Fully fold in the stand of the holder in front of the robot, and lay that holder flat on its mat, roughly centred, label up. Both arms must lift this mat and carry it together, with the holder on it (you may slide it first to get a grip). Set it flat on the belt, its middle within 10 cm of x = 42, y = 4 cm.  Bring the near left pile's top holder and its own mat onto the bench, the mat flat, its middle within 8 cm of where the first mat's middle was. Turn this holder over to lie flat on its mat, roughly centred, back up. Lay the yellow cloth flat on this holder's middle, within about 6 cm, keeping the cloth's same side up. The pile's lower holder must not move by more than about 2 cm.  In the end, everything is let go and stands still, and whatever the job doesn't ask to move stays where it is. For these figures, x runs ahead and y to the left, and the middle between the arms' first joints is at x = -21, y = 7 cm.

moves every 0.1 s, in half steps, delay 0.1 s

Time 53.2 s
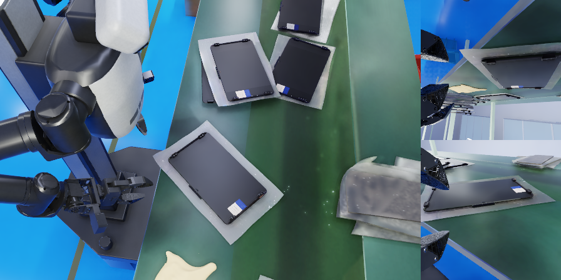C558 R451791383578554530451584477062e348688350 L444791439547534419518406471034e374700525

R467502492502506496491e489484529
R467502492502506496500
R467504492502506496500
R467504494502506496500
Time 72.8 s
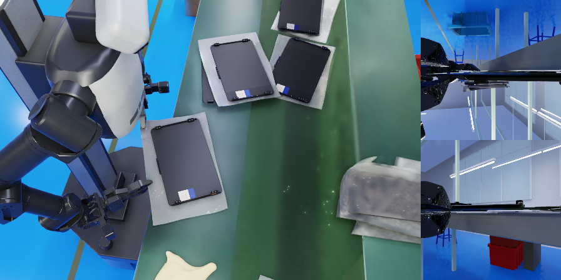C558 R450810401590500544500600499003e365729361 L439811455526500403500400500018e408728537

R489500507502508500499 L507500491500478500506
R489500507500510500499 L513500490500474500506
R489500507500510502499e497498504 L505500489500476502505
R491500507500508500499e500498498 L505500491500476502500
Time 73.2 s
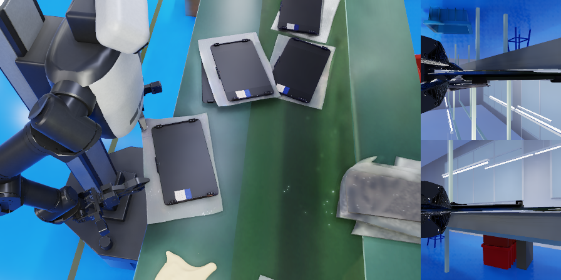C558 R447810402593500538500600500003e364729365 L440810453540500409500400500024e400727532

R489500509500506500499 L509500493500476500500
R491500511502506500499 L507500491500478500500
R493500509502506500499 L505502493500482500500
R495500507500506500499 L505502495500484500500
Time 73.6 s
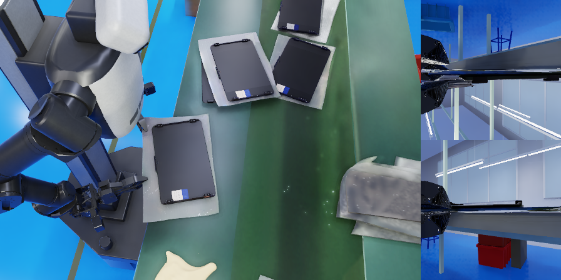C558 R446811403594500534500600500003e364729366 L442810451553500415500400500024e395727527

R495500505500506500499e502500498 L505502495500484500500
R493498505500506500499e503502494 L505502495500482502500e470498467
R493498509500504500499 L505500495500482502500e470498465
R493500509500504500499 L505500495500484500500
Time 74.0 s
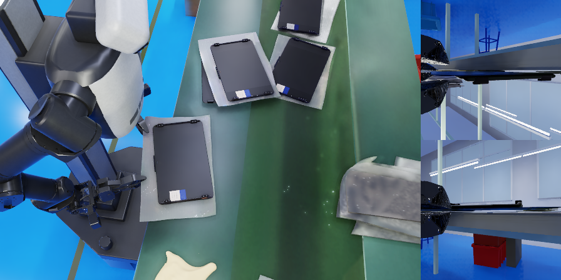C558 R444811404595500530500600500003e364729367 L444810450563500422500400501024e390728521

R493500507502506500499 L505500495500484500506
R493500505500506500499 L505502495500482500506
R495500505500506500499e504504498 L503502496500482500505
R495500505500506500499e505504495 L505500495500482500500
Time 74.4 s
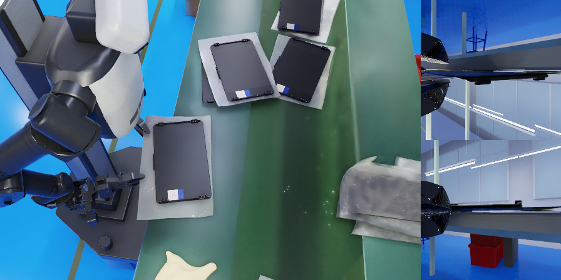C558 R443811405597500525500600500003e364729369 L445810449571499430500400501029e386728516

R495498511500504500499 L504500498500484502500
R497498506 L502500498500492502500
hold
hold
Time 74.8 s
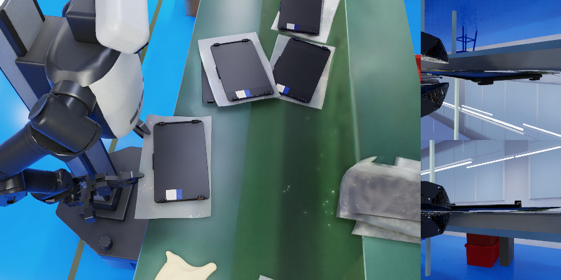C558 R442810406597500523500600500003e364729370 L446810448576500435500400501030e384727512

hold
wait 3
L500500502502500500471
L500500500500500500471
L498500500500500500479
